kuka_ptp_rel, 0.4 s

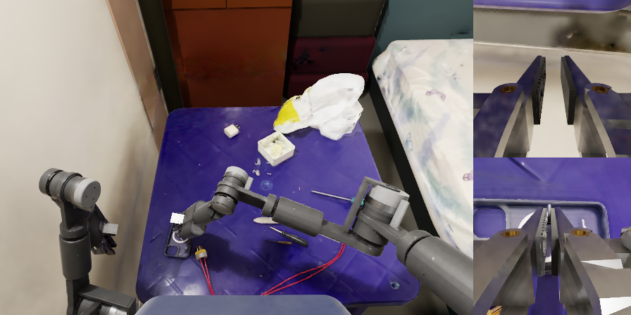R joints -32 106 20 -62 45 66 -14, 452 208 43, 24 48 -84, 97 -16 18, 3. L joints 49 98 -77 -109 -6 151 66, 370 381 96, 0 0 -100, -100 -7 0, 14. Camera 12 -4 957, 62 3 -79, 0 -100 -3

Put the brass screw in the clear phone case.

R: PTP_REL {A1 -0.90, A2 0.12, A3 -0.32, A4 1.10, A5 -0.39, A6 -1.25, A7 -0.55}
R: GRIP(0.0)
L: GRIP(16.3)
